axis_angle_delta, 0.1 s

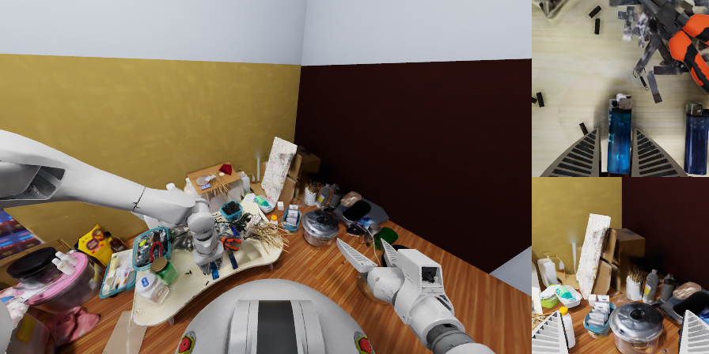R 336 -262 271, 94 -1 -34, -1 -100 1, 119. L 384 245 21, 4 7 -100, 47 -88 -4, 32. Base. Camera 36 24 706, 84 0 -55, 0 -100 0

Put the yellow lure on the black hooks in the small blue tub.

right position: 0.0 0.0 0.0
left position: -0.1 0.7 2.2; rotation: 0.09 0.13 -0.99 3.3; gripper: 3.3
base: 0.0 0.0 0.0
